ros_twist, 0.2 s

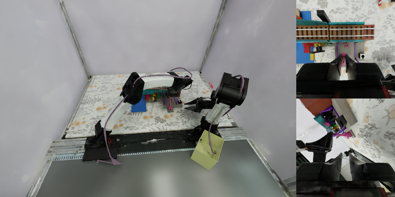R 184 -238 88, 50 75 -44, -55 -11 -83, 23. L 288 -144 100, 72 1 -70, -1 -100 -2, 13. Camera -381 67 707, 73 -6 -69, -8 -100 0

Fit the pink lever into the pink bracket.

right_twist: {linear: {x: 0.000, y: 0.000, z: 0.000}, angular: {x: 0.00, y: 0.00, z: 0.00}}
right_gripper: {position: 0.024}
left_twist: {linear: {x: 0.000, y: 0.000, z: 0.000}, angular: {x: 0.00, y: 0.00, z: 0.00}}
left_gripper: {position: 0.012}
